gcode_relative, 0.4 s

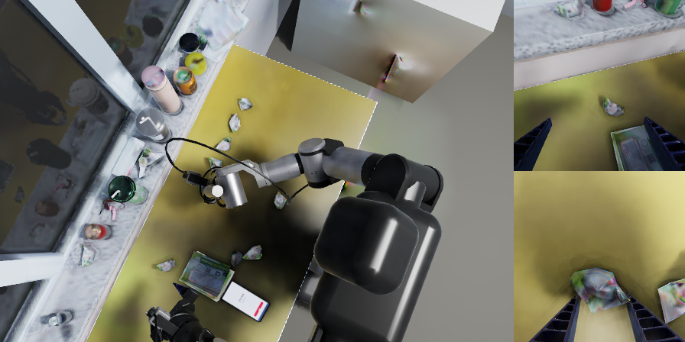R 495 -57 12, 43 5 -90, 11 -99 0, 51. L 435 318 223, 77 -21 -61, -26 -97 1, 103. Camera 253 53 1429, 7 -16 -98, -91 -41 0

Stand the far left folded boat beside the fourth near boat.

T1 G91 G1 X-4.6 Y-0.2 Z10.2 A-0.1 B0.0 C0.1 S51.8
